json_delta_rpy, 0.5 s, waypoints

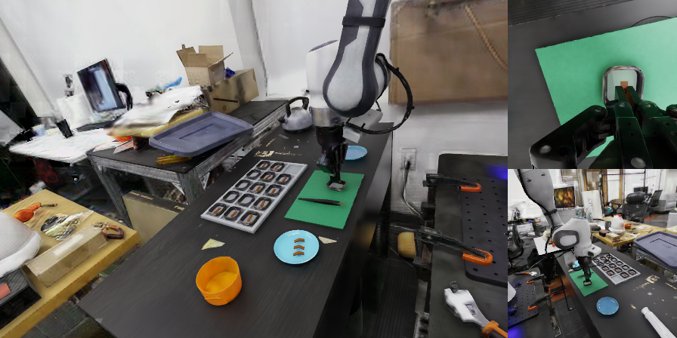R 428 -89 35, -1 0 -100, 21 98 0, 6. Camera 225 530 450, 54 -70 -47, -84 -50 -22

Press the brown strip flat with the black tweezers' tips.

{"arm": {"position": {"x": 2.4, "y": 1.3, "z": 9.6}, "rotation": {"roll": 0.2, "pitch": 0.4, "yaw": -0.4}, "grip": 0.23}}
